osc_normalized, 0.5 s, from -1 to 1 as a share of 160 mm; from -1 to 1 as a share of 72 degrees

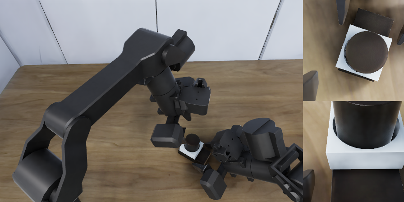R 213 -26 21, 45 68 -57, 83 -56 -1, 67. L 239 24 107, -9 -36 -93, -97 25 0, 66. Camera -65 62 556, 66 8 -75, 5 -100 -6

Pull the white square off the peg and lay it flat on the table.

[-0.009, -0.020, -0.020, 0.000, 0.000, 0.000, -0.54, 0.002, 0.002, 0.002, 0.000, 0.000, 0.000, -0.53]
